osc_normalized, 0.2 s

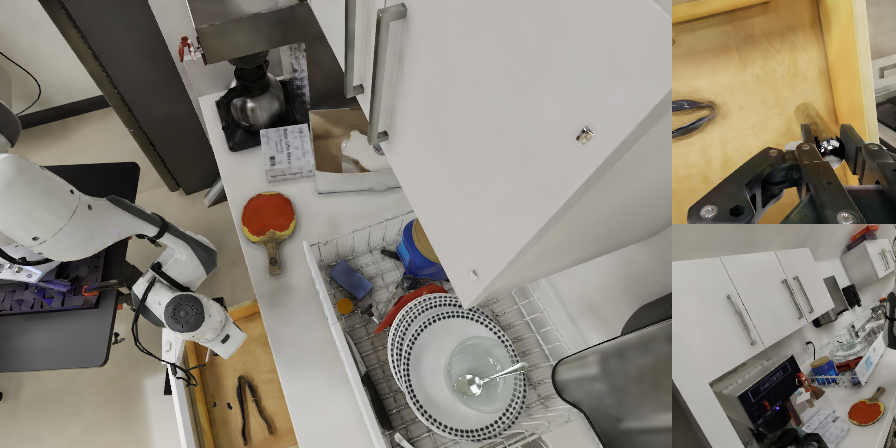R 473 -233 -16, -3 15 -99, -3 99 15, 27. Camera 739 -510 1071, 3 45 -89, 100 -8 -1

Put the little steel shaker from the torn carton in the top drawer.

[-0.006, -0.005, -0.162, -0.003, -0.006, 0.003, 1.00]
